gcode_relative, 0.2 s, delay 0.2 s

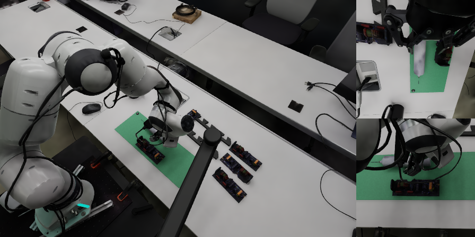R 463 25 50, -5 58 -81, -100 -4 3, 75. Camera 145 -435 977, 41 39 -82, 69 -73 0

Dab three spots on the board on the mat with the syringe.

G91 G1 X0.0 Y0.1 Z-0.6 A0.2 B0.0 C0.1 S75.0
